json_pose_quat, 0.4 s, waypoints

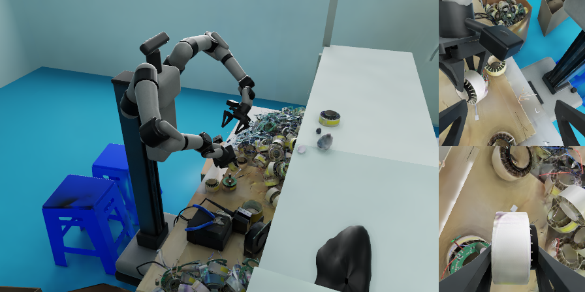R 325 19 118, 28 55 -79, 77 37 53, 38. L 278 122 232, -34 -70 -63, -90 44 -1, 84. Camera 726 -1209 1097, -29 77 -57, 94 35 0
{"right": {"position": [0.325, 0.019, 0.118], "rotation": [0.012, -0.460, -0.826, -0.326], "gripper": 0.038}, "left": {"position": [0.278, 0.122, 0.232], "rotation": [0.362, 0.476, -0.767, 0.231], "gripper": 0.084}}

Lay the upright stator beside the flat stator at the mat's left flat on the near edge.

{"right": {"position": [0.314, 0.007, 0.124], "rotation": [-0.026, -0.377, -0.851, -0.366], "gripper": 0.025}, "left": {"position": [0.303, 0.078, 0.197], "rotation": [0.357, 0.481, -0.768, 0.227], "gripper": 0.085}}
